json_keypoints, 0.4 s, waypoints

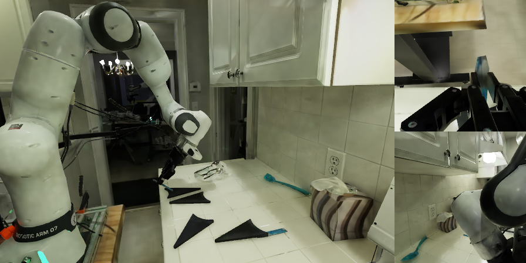R 296 271 70, -62 1 -78, 3 100 -1, 17. Camera 282 -526 462, 22 95 -23, 97 -24 -4
{"arm": {"points": [370.9, 269.6, 163.4, 295.5, 252.0, 69.9, 296.6, 289.2, 69.4]}}

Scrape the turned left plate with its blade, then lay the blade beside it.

{"arm": {"points": [361.7, 270.3, 165.3, 283.7, 264.6, 73.6, 284.7, 284.8, 73.8]}}
